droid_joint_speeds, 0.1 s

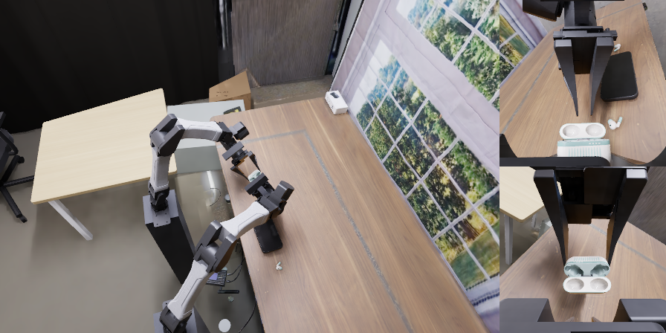R joints 32 136 111 -21 -54 -67, 441 155 85, -8 90 -42, 87 26 41, 20. L joints 18 108 73 -38 67 98, 417 237 100, 39 -84 -38, -88 -22 -42, 57. Camera 191 -502 1197, 16 57 -80, 96 -27 0

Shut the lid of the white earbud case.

[0.09, 0.14, 0.14, 0.07, 0.05, 0.08, 0.73, 0.00, 0.00, 0.00, 0.00, 0.00, 0.00, 0.78]
